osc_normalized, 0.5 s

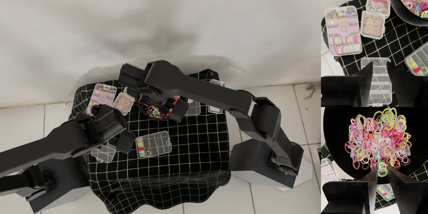R 211 0 87, 3 4 -100, -56 -82 -5, 15. L 149 155 65, 31 -16 -94, -47 -88 0, 27. Camera -2 6 829, 27 -2 -96, -9 -100 0

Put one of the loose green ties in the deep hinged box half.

[0.052, -0.124, 0.088, -0.005, -0.008, 0.090, 0.81, 0.041, -0.043, 0.037, 0.005, 0.002, -0.004, 0.39]
